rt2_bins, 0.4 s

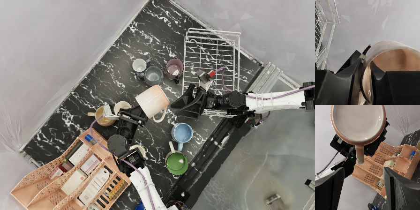R 282 -46 313, 79 55 26, 47 -28 -84, 61. L 372 6 317, 33 -94 -5, 12 -1 99, 9. Camera 278 68 1057, 9 -10 -99, -78 -62 0

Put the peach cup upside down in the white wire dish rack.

0 142 147 126 127 131 129 86 128 128 128 128 128 128 255
